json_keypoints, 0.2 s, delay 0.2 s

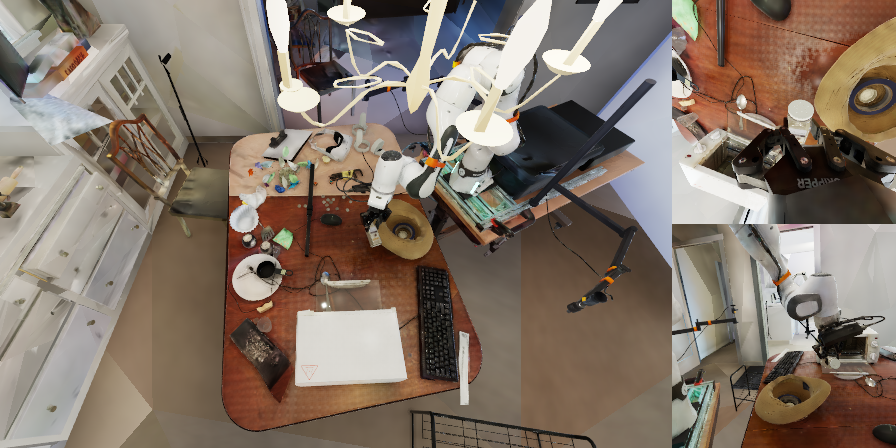R 580 74 193, 22 18 -96, -98 6 -21, 43. Camera 991 578 1195, -24 -49 -84, -90 43 0
{"arm": {"points": [553.9, 52.3, 308.3, 610.6, 71.5, 199.7, 549.6, 75.6, 186.5]}}

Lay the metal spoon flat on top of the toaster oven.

{"arm": {"points": [494.5, 39.3, 318.5, 522.0, 72.3, 205.9, 498.7, 72.8, 202.8]}}
